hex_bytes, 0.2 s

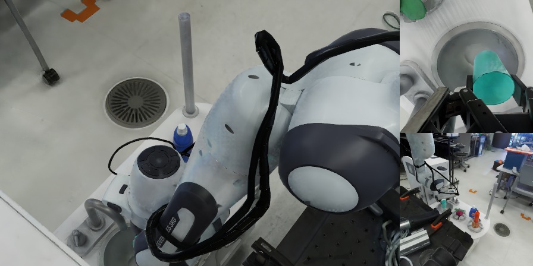R -118 1064 383, -15 99 -5, 39 1 -92, 48. Camera 1146, 0 85 53, 100 0 0

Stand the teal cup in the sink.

7DF7EE94A81F802899E90
